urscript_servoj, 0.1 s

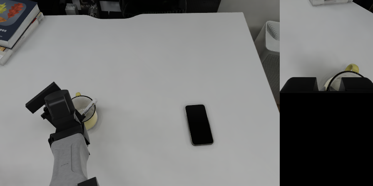R joints 22 116 73 4 -8 -21, 479 200 68, 66 42 -63, 65 -74 19, 8. Camera 147 -19 771, 52 -1 -86, 0 -100 1
servoj([0.3769, 2.0274, 1.2764, 0.0625, -0.1477, -0.3596])
rq_move(227)

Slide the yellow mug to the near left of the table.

servoj([0.3462, 1.9188, 1.2036, 0.0403, -0.3710, -0.5425])
rq_move(255)
